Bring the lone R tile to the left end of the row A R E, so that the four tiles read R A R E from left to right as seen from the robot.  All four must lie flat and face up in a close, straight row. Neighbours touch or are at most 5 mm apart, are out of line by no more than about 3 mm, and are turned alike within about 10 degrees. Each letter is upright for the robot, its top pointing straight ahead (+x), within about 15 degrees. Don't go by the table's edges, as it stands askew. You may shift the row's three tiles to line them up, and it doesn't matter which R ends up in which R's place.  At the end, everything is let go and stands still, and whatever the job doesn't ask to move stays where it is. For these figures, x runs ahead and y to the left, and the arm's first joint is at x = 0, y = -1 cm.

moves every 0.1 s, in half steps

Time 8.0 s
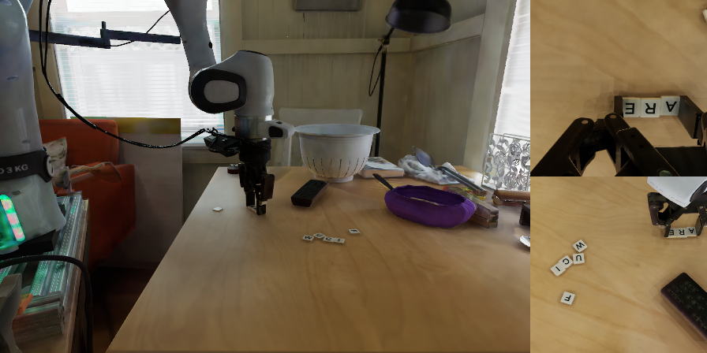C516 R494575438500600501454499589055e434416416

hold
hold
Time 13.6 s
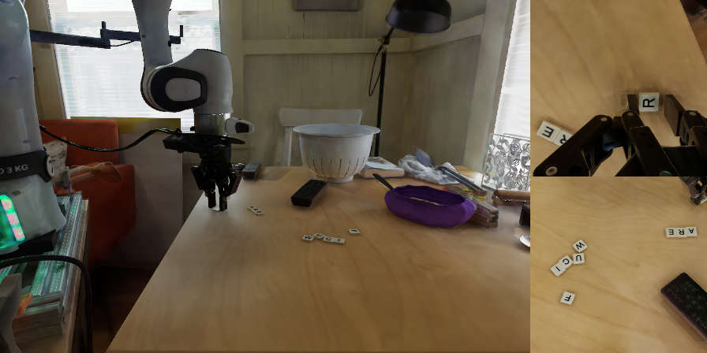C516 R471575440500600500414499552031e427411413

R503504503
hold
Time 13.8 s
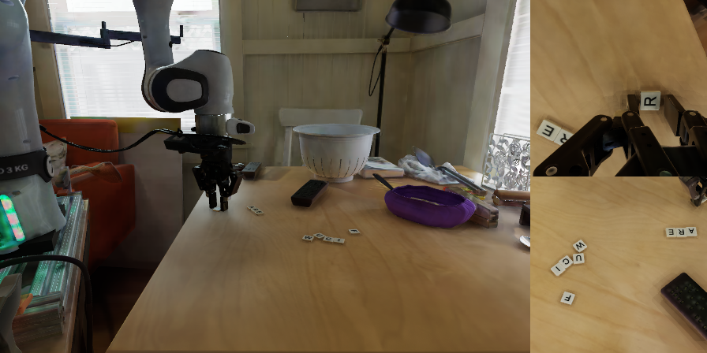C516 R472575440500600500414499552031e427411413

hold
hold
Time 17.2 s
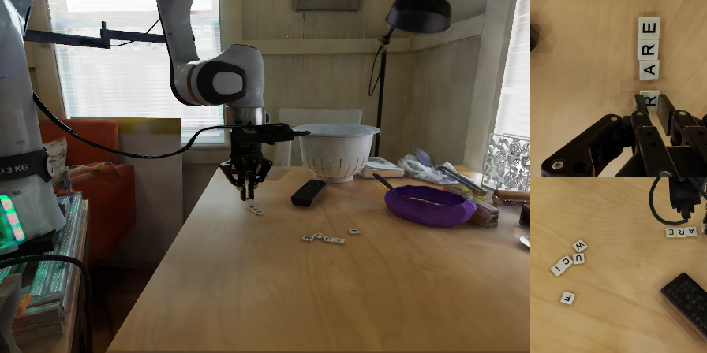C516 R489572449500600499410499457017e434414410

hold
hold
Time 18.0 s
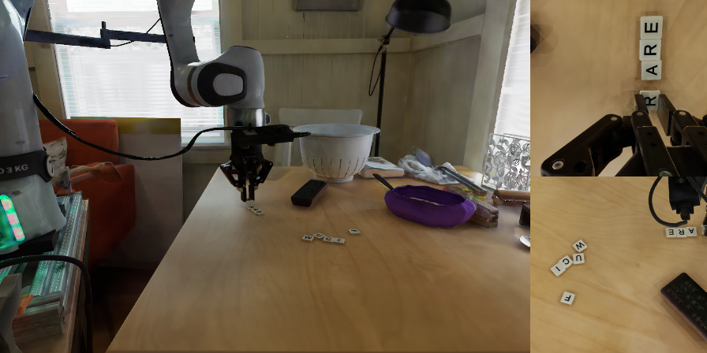C516 R489572449500600500410500457017e435415410

R500502497
R498508496500498500490
R498512496
R499516492
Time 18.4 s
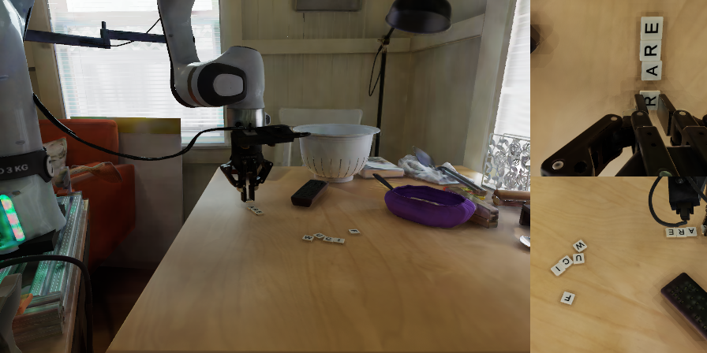C516 R489573449500600500410500457017e435415410

R500516490
R500514490
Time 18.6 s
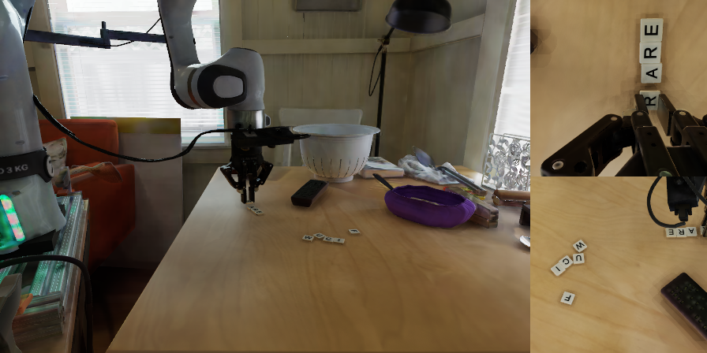C516 R489574448500600500410500457017e436415411

R501510493
R499506494
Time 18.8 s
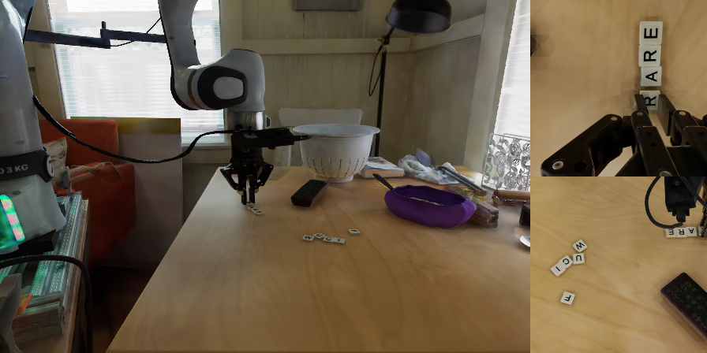C516 R489574448500600500409500458017e436415411

R500504497
R500504497
R500504497
R500504497
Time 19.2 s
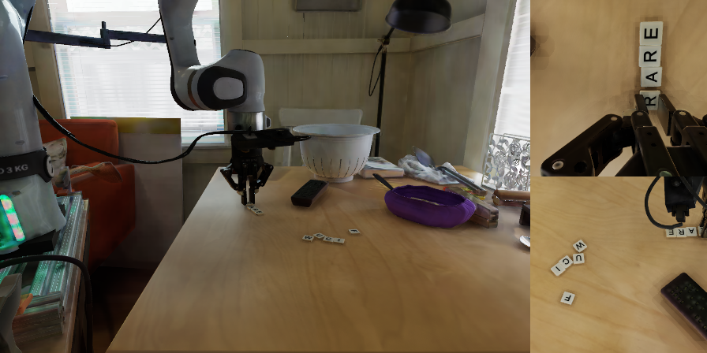C516 R489574448500600500409500458017e436416411

R500502497
hold
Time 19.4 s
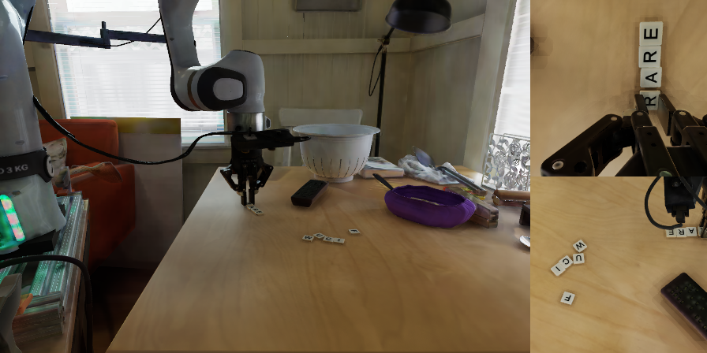C516 R489575448500600500410500457017e437416411

hold
hold
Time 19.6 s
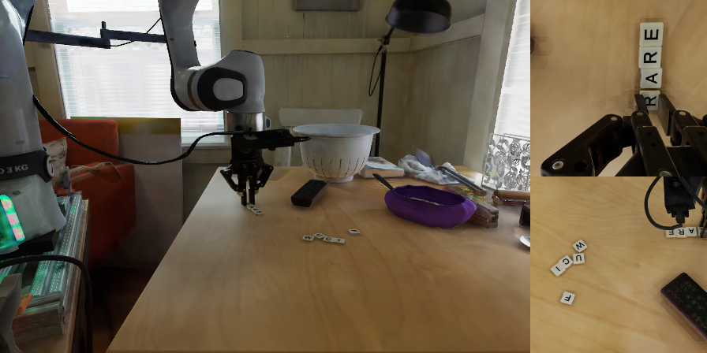C516 R489575448500600500410500457017e437416411

hold
hold
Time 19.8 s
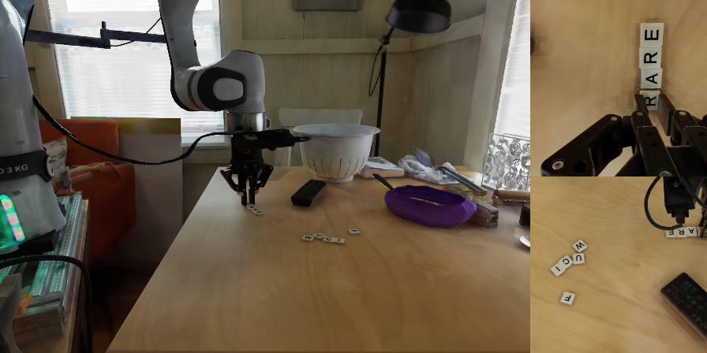C516 R489575448500600500410500457017e437416411

hold
R500500500500500500519
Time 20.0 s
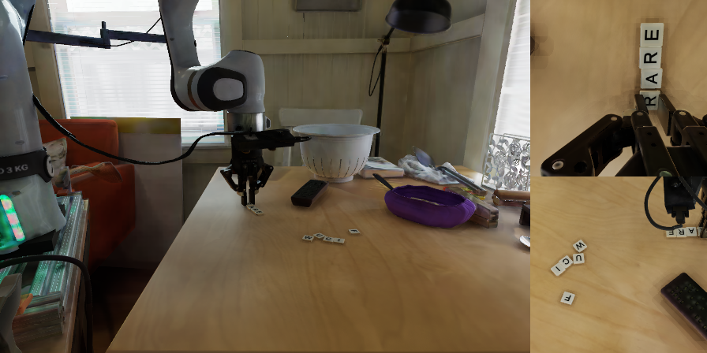C516 R489575448500600500410500457017e437416411

R500500500500500500519
R500500500500500500519
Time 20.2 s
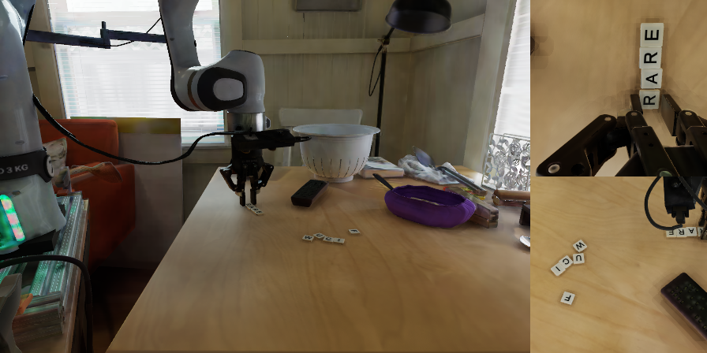C516 R489575448500600500410500456030e437416411

R500500500500500500511
R500486500500500500513
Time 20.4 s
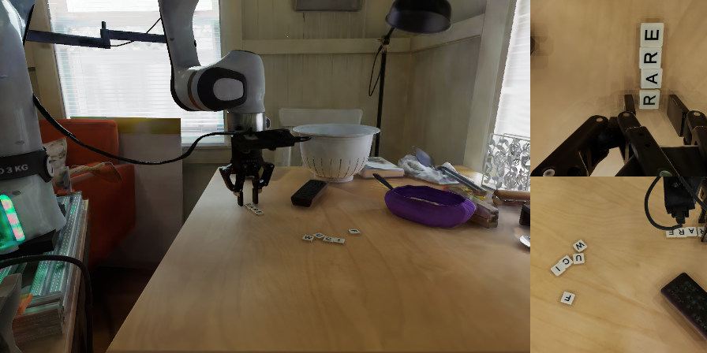C516 R489575448500600500410500456036e437416411

R500474500500500500512
R500440500500500500540
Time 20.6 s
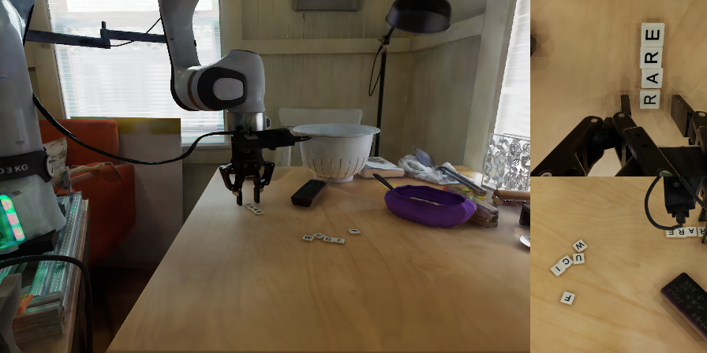C516 R490574448500600500410500456047e436415410

R498408499499500502540
R493380496497500503536
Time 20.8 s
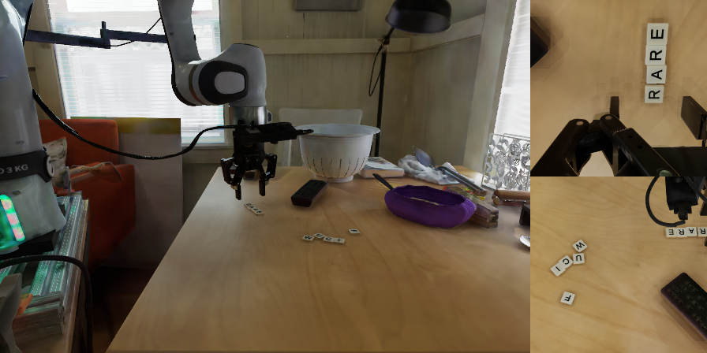C516 R491569448501600500410501456066e433413409

R487364494499500504527
R481374492499500504517
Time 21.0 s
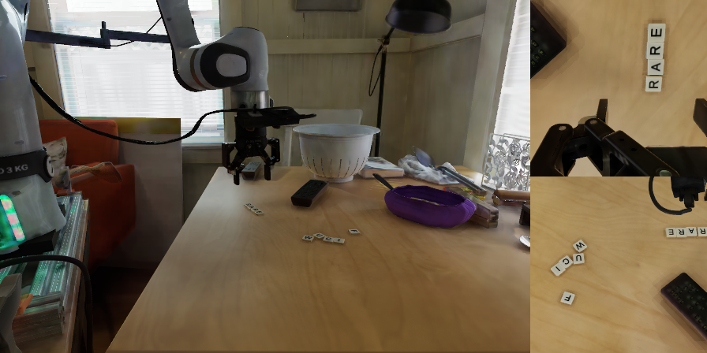C516 R492560449501600500410501456084e428409405

R475394490499502504508
R473432488
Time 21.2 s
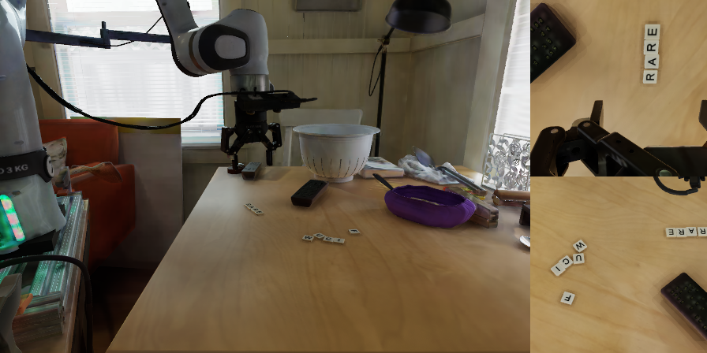C516 R492553449502600500410502456087e423406402

R472462490
R475484492499502507500
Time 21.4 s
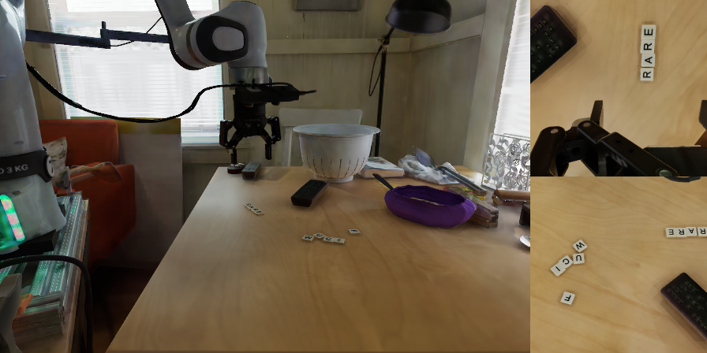C516 R492550448502600500410502456087e421405401

R477494494499502507500
R480494496499502507500
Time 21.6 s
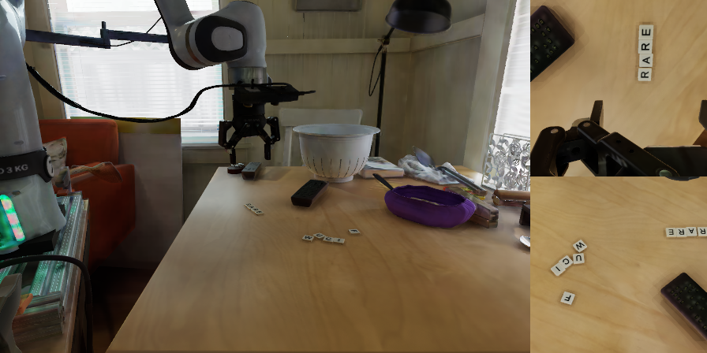C516 R491551448502600500410501456087e420404401

R481492497499502507500
R486492498
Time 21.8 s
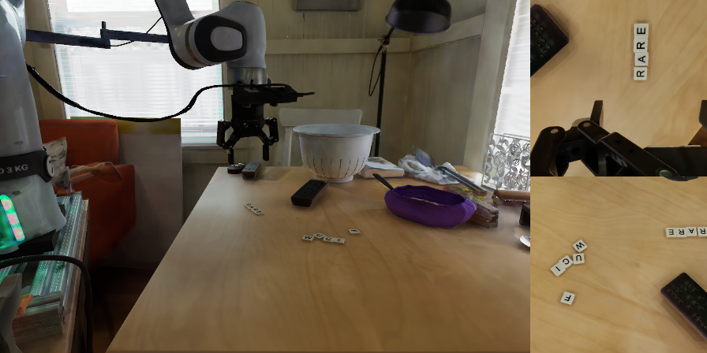C516 R490551448500600500410500457087e420404400

R490490500
R496492499
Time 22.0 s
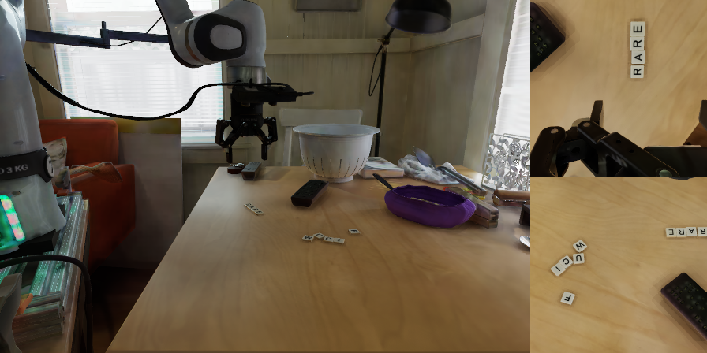C516 R489550448499600500410499457087e420404400

R498496499
hold
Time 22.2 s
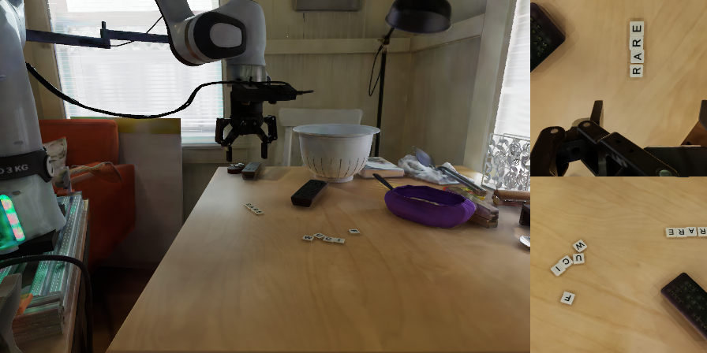C516 R489549448499600500410499457087e419404400

hold
hold
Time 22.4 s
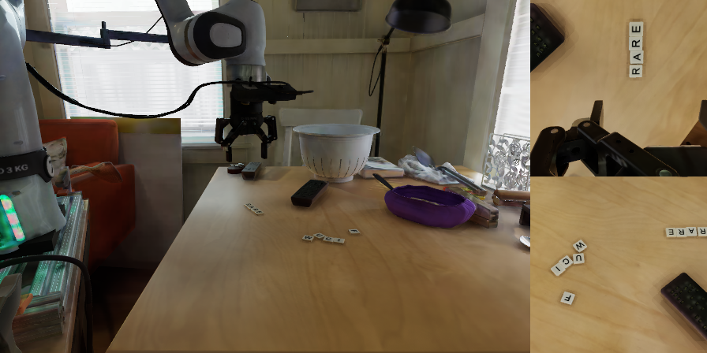C516 R489549448499600500410499457088e419404400

hold
hold
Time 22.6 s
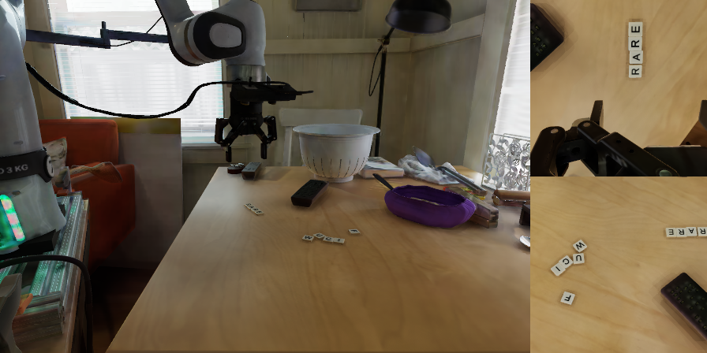C516 R489549447499600500410499457087e419404400

hold
hold
